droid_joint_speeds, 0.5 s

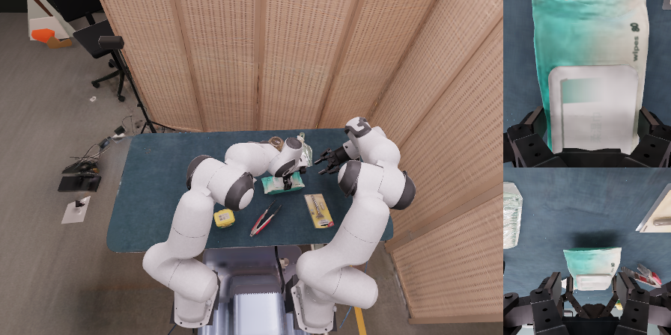R joints -21 38 0 -96 38 98 -7, 567 -310 119, -20 73 -66, -97 -24 3, 52. L joints -25 36 -12 -106 12 140 -13, 512 -132 52, -1 1 -100, -97 -24 1, 78. Camera -147 33 1242, 53 0 -85, 4 -100 2

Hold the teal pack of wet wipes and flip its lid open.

[0.12, -0.07, 0.03, -0.22, 0.08, 0.18, -0.01, 0.39, -0.01, 0.03, 0.01, 0.01, 0.00, 0.01, -0.01, 0.00]
